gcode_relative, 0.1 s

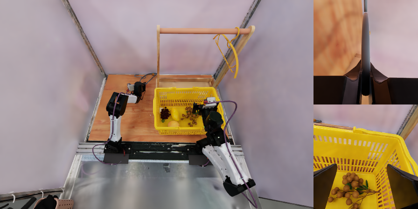R 243 -278 277, 100 2 -6, 2 -99 16, 89. L 570 138 79, 94 2 -33, 33 -6 94, 8. Camera -175 -4 956, 51 2 -86, 2 -100 -2

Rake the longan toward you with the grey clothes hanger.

T2 G91 G1 X-8.3 Y4.5 Z1.1 A0.0 B0.0 C0.0 S0.0
